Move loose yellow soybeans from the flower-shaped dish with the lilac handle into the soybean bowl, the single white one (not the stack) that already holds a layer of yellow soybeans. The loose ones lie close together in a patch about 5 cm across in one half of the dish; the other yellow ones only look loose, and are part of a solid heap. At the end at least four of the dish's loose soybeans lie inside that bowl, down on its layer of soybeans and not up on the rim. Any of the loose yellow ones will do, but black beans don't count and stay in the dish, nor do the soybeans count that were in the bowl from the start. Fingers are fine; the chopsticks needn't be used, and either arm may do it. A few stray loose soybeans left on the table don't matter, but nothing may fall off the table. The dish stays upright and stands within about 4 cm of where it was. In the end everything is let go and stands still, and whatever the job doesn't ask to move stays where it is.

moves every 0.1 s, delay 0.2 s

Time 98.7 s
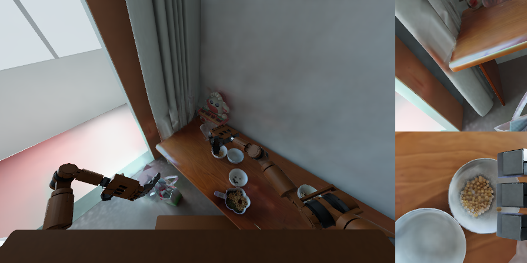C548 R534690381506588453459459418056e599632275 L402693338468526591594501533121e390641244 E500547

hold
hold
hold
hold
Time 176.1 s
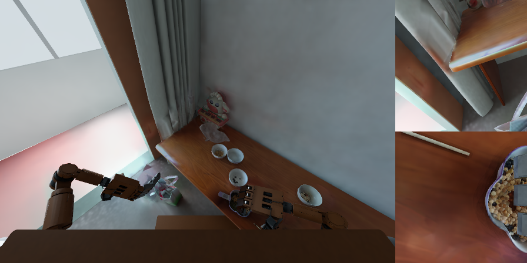C548 R579703284537587468513461409080e645624206 L402693338468526591594501533121e390641244 E500547

R500502500
R500503500
R500503500
hold
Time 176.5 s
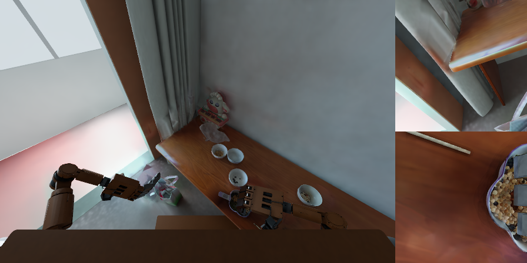C548 R580704284537587468513461409080e645624206 L402693338468526591594501533121e390641244 E500547

hold
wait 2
R500495500
R500491500
R499494500
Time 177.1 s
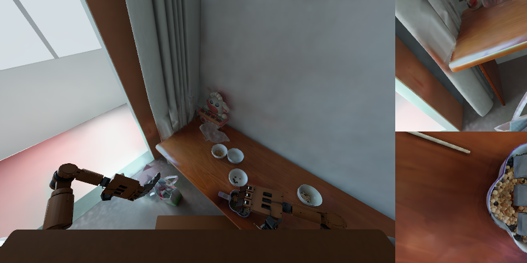C548 R579704285537587468513461409080e645624206 L402693338468526591594501533121e390641244 E500547

R498498500
R498500501
R499501501
R500502500
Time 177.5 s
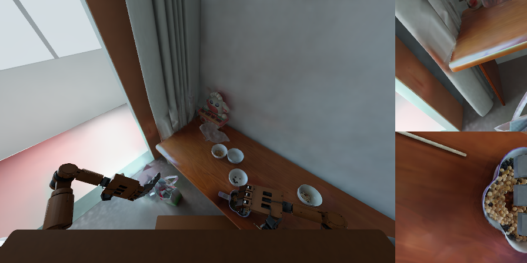C548 R578702284537588468514461409080e645624206 L402693338468526591594501533121e390641244 E500547

R500503500
R500503500
hold
R500501500
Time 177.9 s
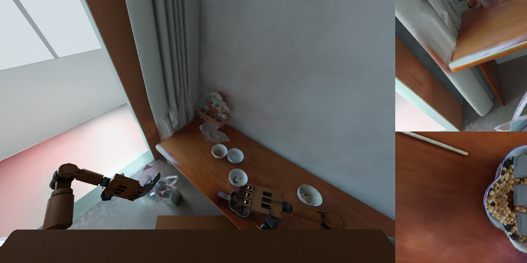C548 R579703285537587468513461409080e645624206 L402693338468526591594501533121e390641244 E500547

R500502500
R500503500
R500503500
hold
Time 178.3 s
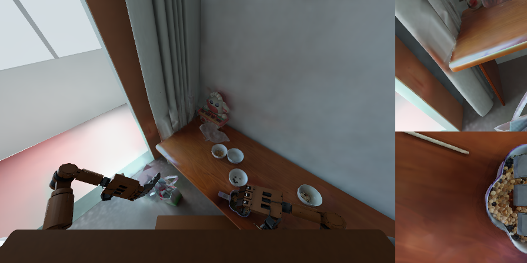C548 R579704285537587468513461409080e645624206 L402693338468526591594501533121e390641244 E500547

hold
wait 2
R500501501
R499501501
R499502501
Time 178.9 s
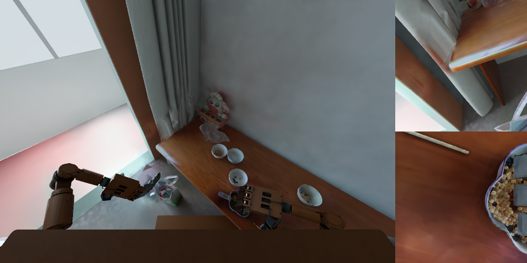C548 R579705285537587468513461409080e644625206 L402693338468526591594501533121e390641244 E500547

R500503500
R500503500
R500502500
R500502500
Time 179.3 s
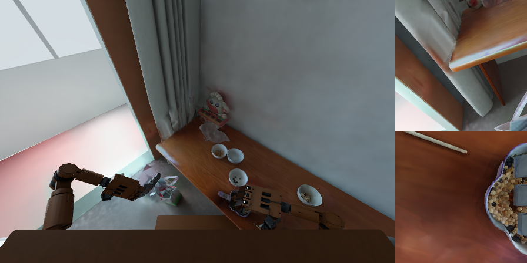C548 R578705285536587468513461409080e644625206 L402693338468526591594501533121e390641244 E500547

R500503500
R500504500
R500504500
R500502500
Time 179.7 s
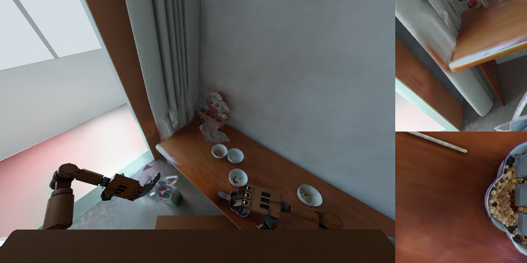C548 R578706285536588468513461409080e643625206 L402693338468526591594501533121e390641244 E500547

hold
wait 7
R498502501
R495504502
R494504503
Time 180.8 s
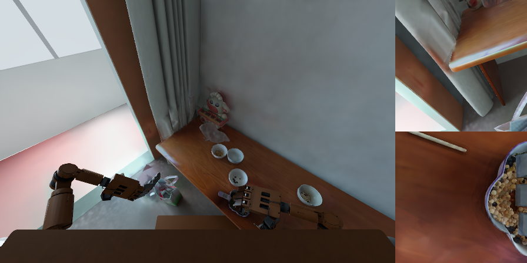C548 R578706285536588468513461409080e643626207 L402693338468526591594501533121e390641244 E500547

R494503504
R494504503500500499491
R494504503500500499491
R494504502
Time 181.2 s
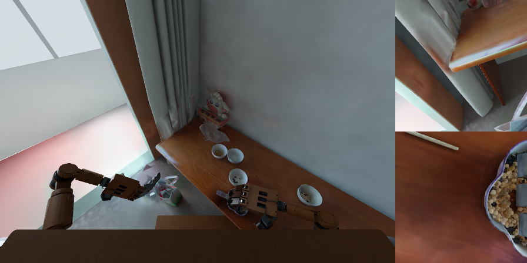C548 R575708287536588468513461409070e641627208 L402693337468526591594501533121e390641244 E500547

R495504503
R494505503500500500491
R494505503500500500491
R495505502500500500496
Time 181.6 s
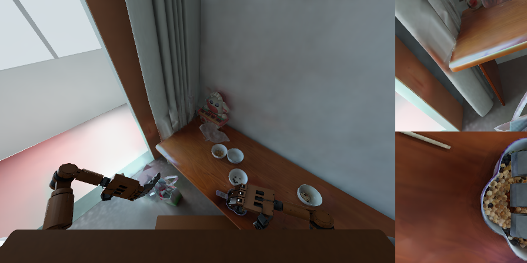C548 R573709288536588468513461409065e640629209 L402693338468526591594501533121e390641244 E500547

R495506502
R497503502
hold
hold
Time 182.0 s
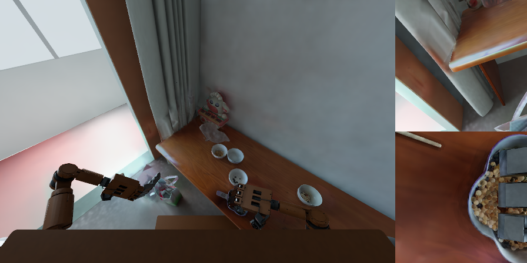C548 R570710289536588468513461409054e638630210 L402693338468526591594501533121e390641244 E500547

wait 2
R500499500499500497500
R500496500498500496500
R501492500
R501489500
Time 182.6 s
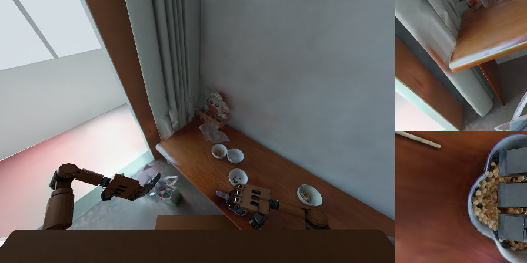C548 R570709289538586467512460409056e639630211 L402693338468526591594501533121e390641244 E500547

R501488500
R501488500
R499486501
R498483502
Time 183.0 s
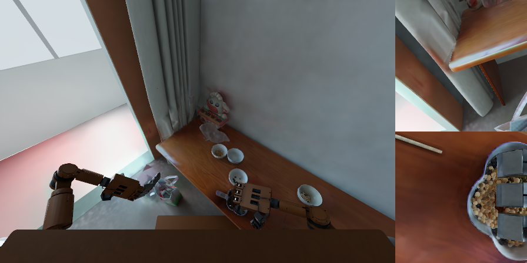C548 R569705288539586467513459410056e641629211 L402693338468526591594501533121e390641244 E500547

R497481503
R497479503
R494482504
R491485505
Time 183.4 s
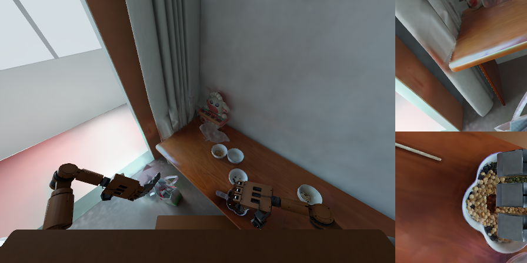C548 R568697288539586466513459410056e644627212 L402693338468526591594501533121e390641244 E500547

R495492504
R499497502
hold
hold
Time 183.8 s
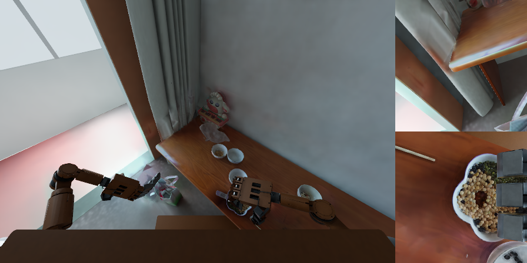C548 R566692290539586467512459409056e645627214 L402693338468526591594501533121e390641244 E500547

hold
R503500497495501504500
R506499495490501508500
R504499496493500505500
R504498498494501505511
R506499495492501507511
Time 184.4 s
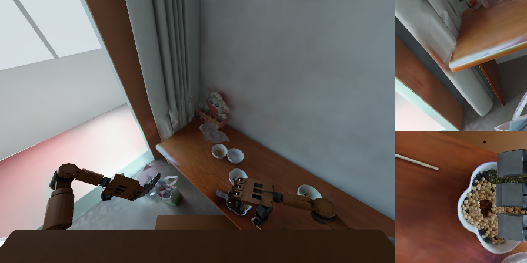C548 R567693289534585459514452413056e645627215 L402693338468526591594501533121e390641244 E500547

R504499496493501506500
R504498497494501505508
R504498496493501505508
R504499496493501505500
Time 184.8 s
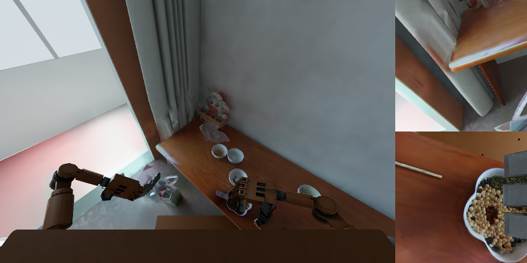C548 R569693287527583451517445418069e645628216 L402693338468526591594501533121e390641244 E500547

R503499498496500504500
R503500498496500504508
R503500497494501505508
R503501498494501505500
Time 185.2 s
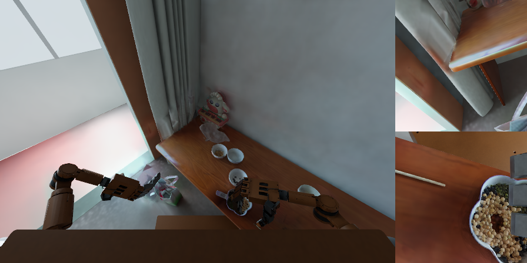C548 R571692285520579443521439423080e645628218 L402693338468526591594501533121e390641244 E500547

R502501498495501504500
R501500499497500502500
R501501499
R500502500
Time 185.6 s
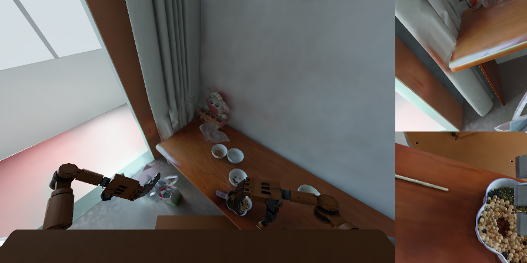C548 R572693285516577438522436427081e645629220 L402693338468526591594501533121e390641244 E500547

R500502500
R500502500
R500503500
R500503500
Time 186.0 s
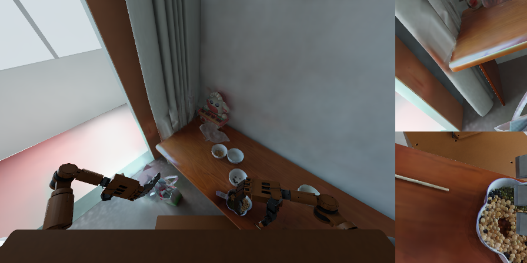C548 R573693285515576437522435427081e645629220 L402693338468526591594501533121e390641244 E500547

R501503500
R501503500
R500502499
R500502500
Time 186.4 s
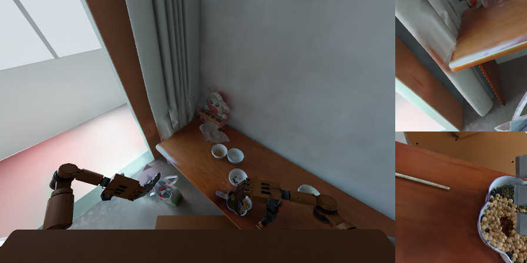C548 R573694285515576437522435427081e644629220 L402693338468526591594501533121e390641244 E500547

R500503500
hold
hold
hold
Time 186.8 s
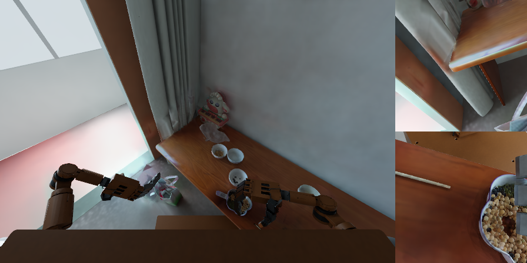C548 R573695285515576437523435427081e644629221 L402693338468526591594501533121e390641244 E500547

hold
R499500499
R498500499
R498503499
R499505500
R500505500
R500504500
R502502499
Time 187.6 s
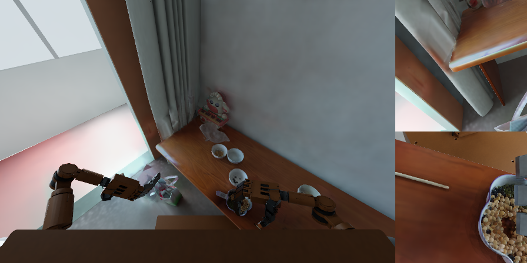C548 R572696285515576437523435427081e643630221 L402693338468526591594501533121e390641244 E500547

R504501498
R505500498
R504500498
R505500498
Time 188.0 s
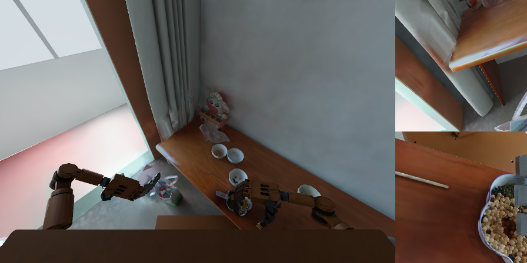C548 R573697284515576437523435427081e643630221 L402693338468526591594501533121e390641244 E500547

R505500497
R505500497
R505501498
R503500499
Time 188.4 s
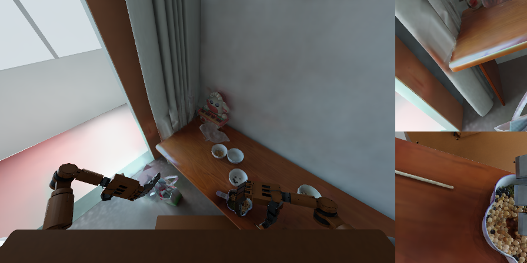C548 R575697283515576437524435428081e644629220 L402693338468526591594501533121e390641244 E500547

hold
R500495499
R500491500
R498487501
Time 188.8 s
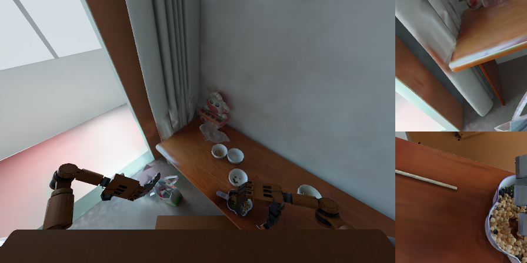C548 R575697283515576437524435428081e645629220 L402693338468526591594501533121e390641244 E500547

R496485502
R497493503505500497500
R498503504510500493500
R498507503512500492500
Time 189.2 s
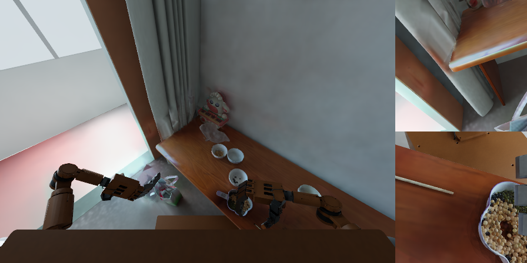C548 R574691284516578439523437426081e646627218 L402693337468526591594501533121e390641244 E500547

R499506503511500492500
R499503501506500495500
R499503501506500495500
R499504503508500494500
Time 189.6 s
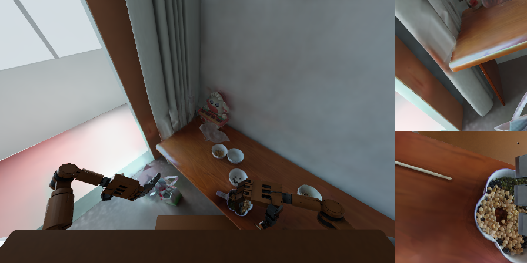C548 R573694285524584451517446417081e647626213 L402693338468526591594501533121e390641244 E500547

R499504502508500495500
R499504501507500495500
R499503502506500496500
R499503502505500496500
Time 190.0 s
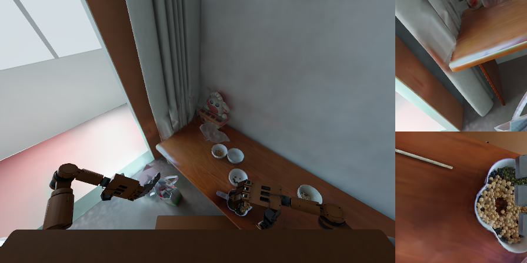C548 R574695286531586460514454412081e646625210 L402693338468526591594501533121e390641244 E500547

R499503501505500496500
R500502501504500498500
R500502499
R499502499
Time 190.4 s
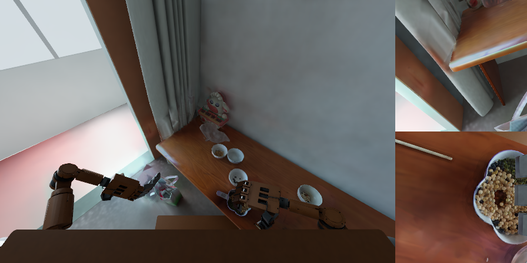C548 R573697287536587467511461409081e646624207 L402693338468526591594501533121e390641244 E500547

R499503500
R500503500
R500503500
R500502500
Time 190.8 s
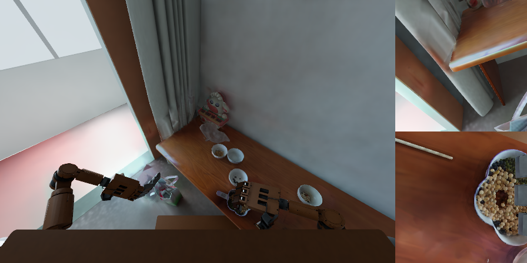C548 R574698287536587467511461408081e645624206 L402693338468526591594501533121e390641244 E500547

R500503500
R500503500
R499502500
R500501500
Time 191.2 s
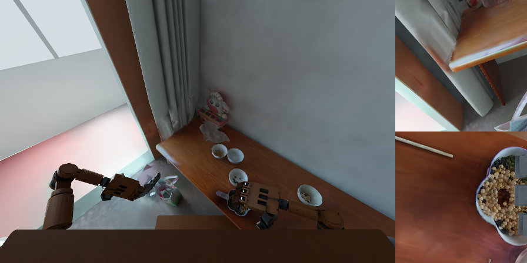C548 R574699287536587467511461408081e644625207 L402693338468526591594501533121e390641244 E500547

hold
hold
hold
hold
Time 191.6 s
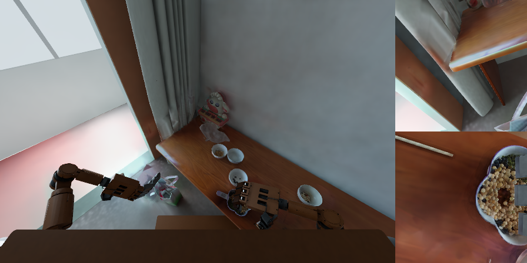C548 R574699287536587467511461408081e644625206 L402693338468526591594501533121e390641244 E500547

R501501498
R503502496
R504502495
R503501497
R502502498
R502503499
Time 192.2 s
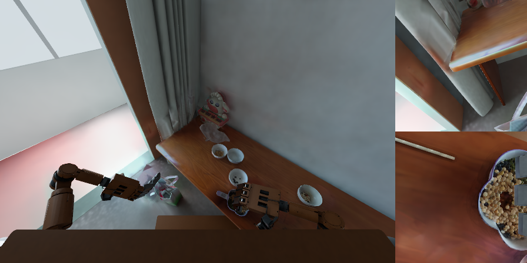C548 R574700285536588468511461408081e644624205 L402693338468526591594501533121e390641244 E500547

R502503499
R501502499
R501502499
R501503500
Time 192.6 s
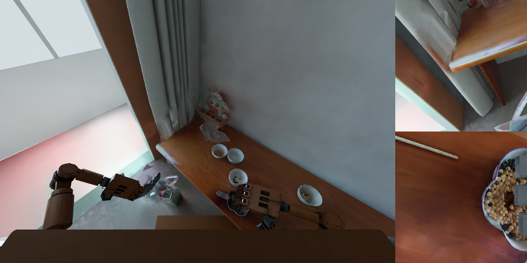C548 R575701285536587468511461408081e644624205 L402693338468526591594501533121e390641244 E500547

R500503500
R500503500
R500503499
R500502499
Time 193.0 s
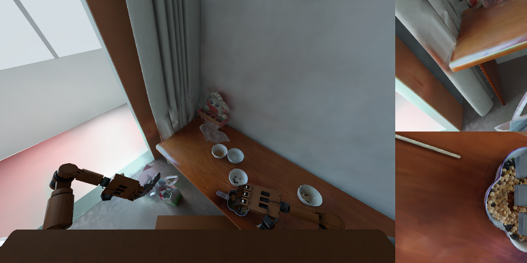C548 R576702285536587467511461408081e644624205 L402693338468526591594501533121e390641244 E500547

R499502500
R500503500
R500503500
R500502500
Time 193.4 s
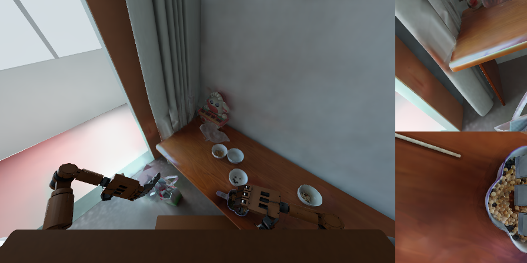C548 R576704285536587467511461408081e643625205 L402693338468526591594501533121e390641244 E500547

R500502500
R500502500
hold
hold
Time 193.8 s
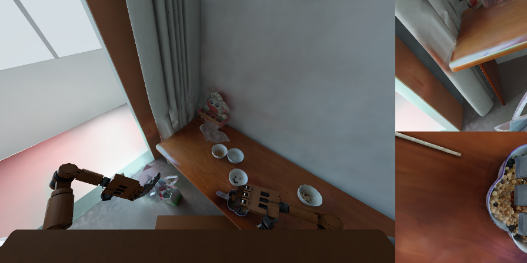C548 R576704285536587467511461408081e643625205 L402693338468526591594501533121e390641244 E500547

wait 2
R500502500
R500504500
R499503500
R500503500
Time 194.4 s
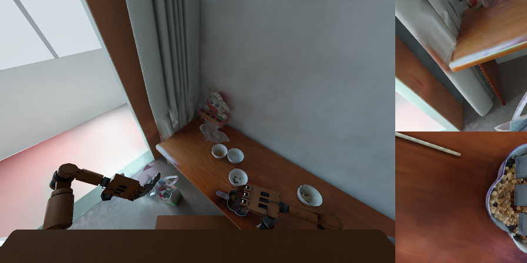C548 R576705285535588467511461408080e642625205 L402693338468526591594501533121e390641244 E500547

R500504500
R501503499
R503502499
R503501498
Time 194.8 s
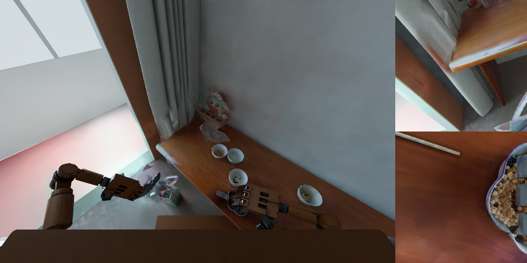C548 R576706285535588467511461408080e642626205 L402693338468526591594501533121e390641244 E500547

R503500498
R503501498
R503501499
R503501499
